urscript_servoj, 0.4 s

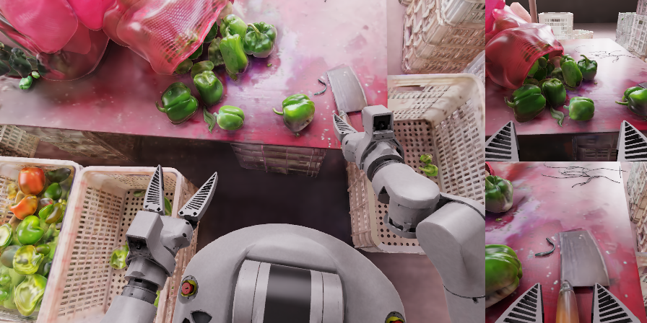R joints -42 -21 -16 -118 48 -66 -32, 622 -108 67, 75 18 -64, 23 -97 0, 59. L joints 108 0 -6 -161 -3 36 -3, 404 248 167, 92 -1 -38, -1 -100 -1, 118. Camera 269 19 772, 28 17 -94, 15 -98 -13
servoj([-0.7297, -0.3651, -0.2844, -2.0681, 0.8372, -1.1457, -0.5517]) # right
rq_move(130) # right
servoj([1.8843, -0.0018, -0.0966, -2.8161, -0.0574, 0.6220, -0.0577]) # left
rq_move(4) # left

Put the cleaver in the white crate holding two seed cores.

servoj([-0.6777, -0.3589, -0.3078, -1.9954, 0.8819, -1.1654, -0.5787]) # right
rq_move(128) # right
